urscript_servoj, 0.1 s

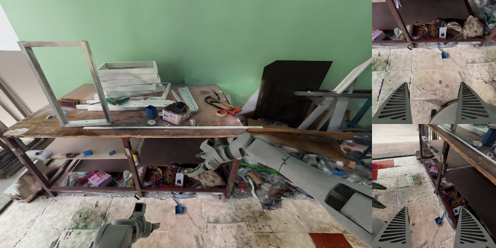R joints -15 -37 -48 -86 15 -32 43, 612 -20 24, 32 61 -72, 93 -37 9, 119. L joints 68 0 1 -101 1 55 -1, 417 220 -204, 46 -2 -89, -3 -100 0, 119. Base. Camera 49 24 655, 84 0 -54, 1 -100 1
servoj([-0.2657, -0.6431, -0.8317, -1.4953, 0.2596, -0.5613, 0.7435]) # right
rq_move(2) # right
servoj([1.1903, 0.0069, 0.0167, -1.7682, 0.0096, 0.9679, -0.0166]) # left
rq_move(3) # left
set_base([0.000, 0.000, 0.0000])

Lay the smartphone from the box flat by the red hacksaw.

servoj([-0.0830, -0.7704, -0.9935, -1.4385, 0.3109, -0.4870, 0.8909]) # right
set_base([0.000, 0.000, 0.0001])
